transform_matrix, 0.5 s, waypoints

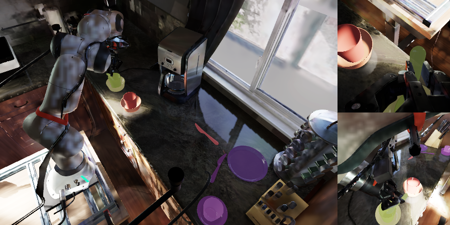R 364 371 151, -51 -50 -70, -71 71 1, 19. Camera 107 -614 915, 37 54 -76, 82 -57 0
matrix: -0.497 -0.705 -0.506 0.364 -0.499 0.709 -0.498 0.371 0.710 0.005 -0.704 0.151; gripper: 0.019

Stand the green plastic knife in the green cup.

matrix: -0.487 -0.709 -0.510 0.365 -0.524 0.704 -0.479 0.384 0.699 0.034 -0.714 0.137; gripper: 0.000
